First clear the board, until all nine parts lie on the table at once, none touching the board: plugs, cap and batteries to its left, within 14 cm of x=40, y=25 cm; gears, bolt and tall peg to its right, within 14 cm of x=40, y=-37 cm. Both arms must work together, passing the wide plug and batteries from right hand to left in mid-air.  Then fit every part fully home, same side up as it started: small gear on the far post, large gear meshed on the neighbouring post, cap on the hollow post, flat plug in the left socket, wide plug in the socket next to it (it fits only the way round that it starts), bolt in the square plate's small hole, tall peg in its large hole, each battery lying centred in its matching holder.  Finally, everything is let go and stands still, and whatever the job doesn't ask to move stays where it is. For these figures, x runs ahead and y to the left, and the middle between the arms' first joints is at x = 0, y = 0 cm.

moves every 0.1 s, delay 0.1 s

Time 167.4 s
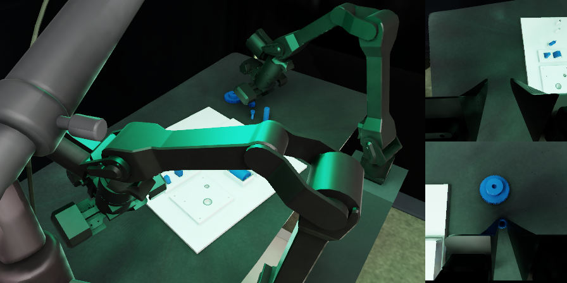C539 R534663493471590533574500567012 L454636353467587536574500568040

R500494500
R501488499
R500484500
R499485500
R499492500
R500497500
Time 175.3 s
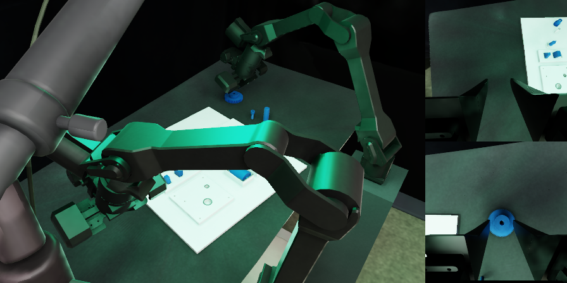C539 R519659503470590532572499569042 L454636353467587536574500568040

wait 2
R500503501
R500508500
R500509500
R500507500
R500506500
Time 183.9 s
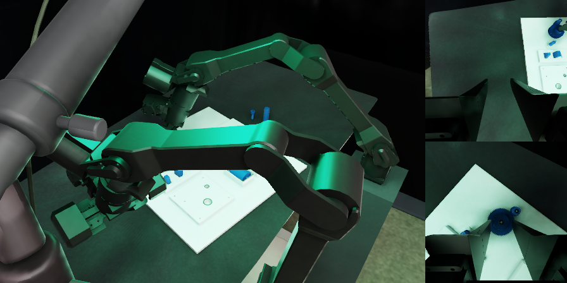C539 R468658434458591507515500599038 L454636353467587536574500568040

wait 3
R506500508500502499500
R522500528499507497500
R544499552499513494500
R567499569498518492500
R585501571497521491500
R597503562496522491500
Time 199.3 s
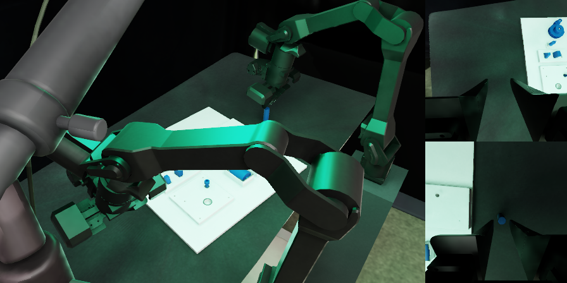C539 R543652470485598513567500575029 L454636353467587536574500568040

R500511501
R500510501
R500509500
R500508500
R500507500
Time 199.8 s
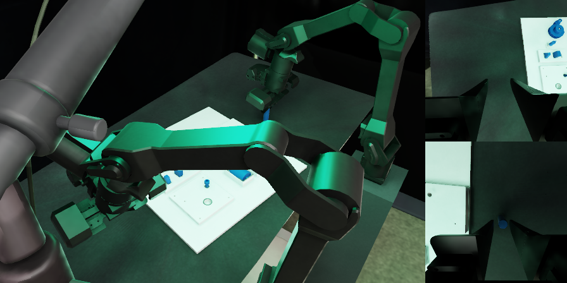C539 R543657470485598513566500575029 L454636353467587536574500568040

R500506500
R500503500500501500471
R500501500500500500471
R501500500500500499486
R501500500500500499488
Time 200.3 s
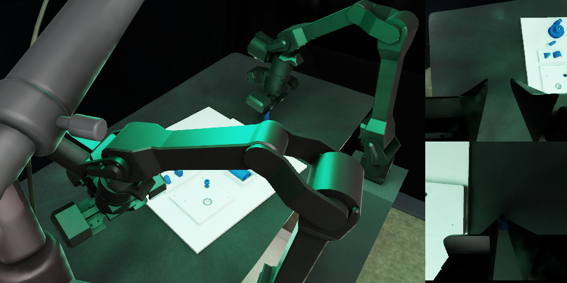C539 R543659470485598513566500575013 L454636353467587536574500568040

R500501500500501500488
R500500500500500500488
R501494500
R500488500
R500485499
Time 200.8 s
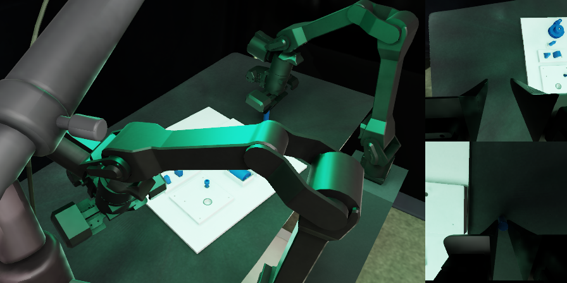C539 R543657470486598513567500575013 L454636353467587536574500568040

R500486500
R500492500
R500498500
hold
hold
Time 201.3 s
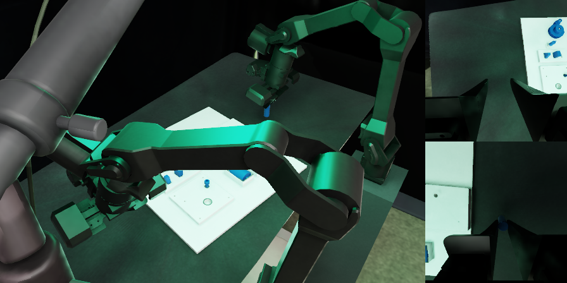C539 R543653470486598513566500575013 L454636353467587536574500568040

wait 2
R496499498500499500490
R485498491500495500490
R470496480500489501490
R458495468500484501490
R449494455500480501490
R444494442499476500490
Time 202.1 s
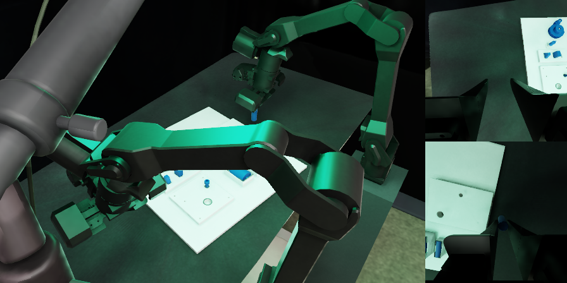C539 R530652461483598511553500585013 L454636353467587536574500568040

R444494430499474500490
R448494419499473501490
R456495411500472501490
R466497407500473500490
R476497409499475500490
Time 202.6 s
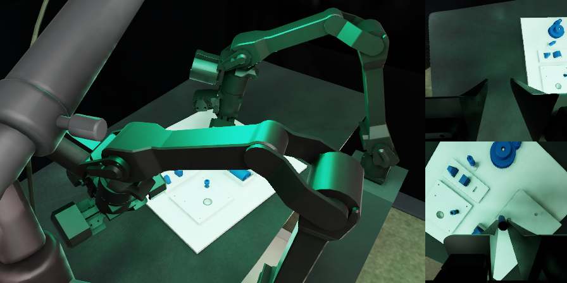C539 R503649418479598500504501600013 L454636353467587536574500568040

R485498416499478500490
R493499429500481500490
R497499446500486501490
R500500467500492500490
R501500488
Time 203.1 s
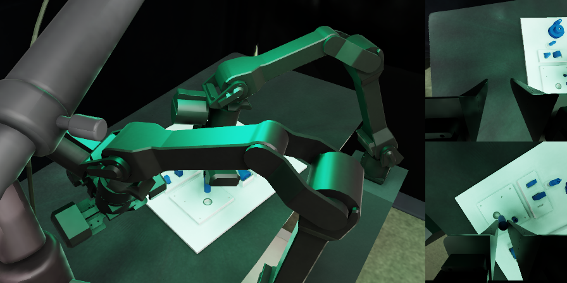C539 R500649387480598493476502597013 L454636353467587536574500568040

R500500498
hold
hold
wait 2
R500503500
R500507500
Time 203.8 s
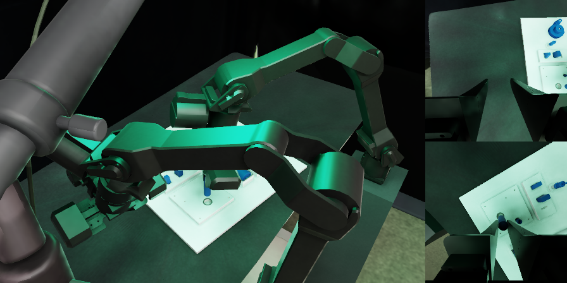C539 R500649386481598493475502597013 L454636353467587536574500568040

R500508500
R500508499
R501507499
R501506499
R500506500
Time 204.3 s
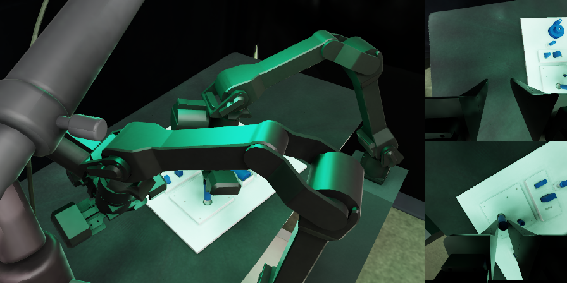C539 R500652385481598493475502597013 L454636353467587536574500568040

R500505500
R501504500
R500505500
R501505500
R500503500
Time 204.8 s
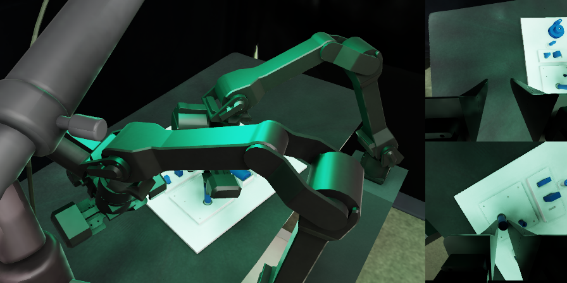C539 R500654385481598493475502597013 L454636353467587536574500568040

R500504500
R500505500
R500505500
R501505500
R501505500
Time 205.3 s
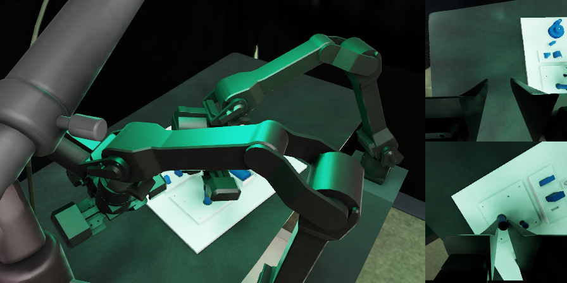C539 R500656385480598493475502597012 L454636353467587536574500568040

R500504500
R500502500
hold
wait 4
R501501500500500499514
R500501500500500500514
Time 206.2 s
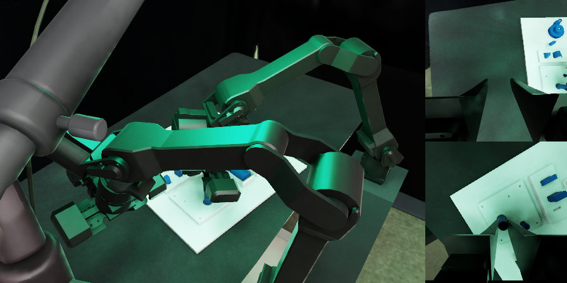C539 R500657385480598493475502597013 L454636353467587536574500568040

R500500499500500500513
hold
hold
hold
hold
